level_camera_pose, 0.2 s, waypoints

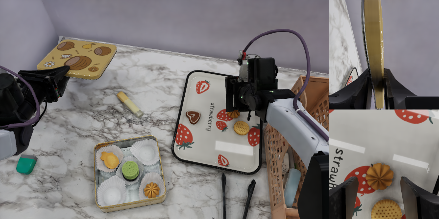R 229 691 468, -6 74 67, 100 0 9, 57. L -278 562 483, 17 20 96, 2 -98 20, 12. Camera 752, 0 84 54, 100 0 0
R557673367494574567600500509057 L430640371517520596502402520012

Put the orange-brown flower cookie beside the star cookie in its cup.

R557674367494574567600500509057 L430640371517520596502402520000
